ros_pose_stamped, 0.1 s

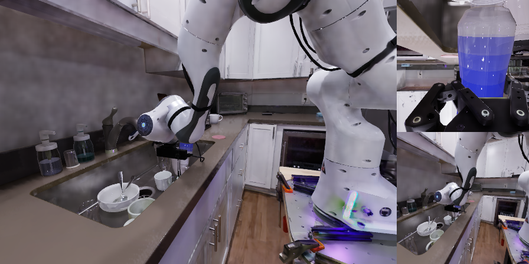R 564 -192 71, 1 -93 -36, 100 1 0, 63. Camera 217 538 293, 36 -90 -23, -93 -37 -1
pose: {position: {x: 0.5641, y: -0.1922, z: 0.0709}, orientation: {x: 0.581, y: 0.586, z: -0.398, w: 0.401}}
gripper: {position: 0.0626}

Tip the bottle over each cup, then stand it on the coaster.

pose: {position: {x: 0.5591, y: -0.1894, z: 0.0737}, orientation: {x: 0.579, y: 0.588, z: -0.412, w: 0.386}}
gripper: {position: 0.0238}
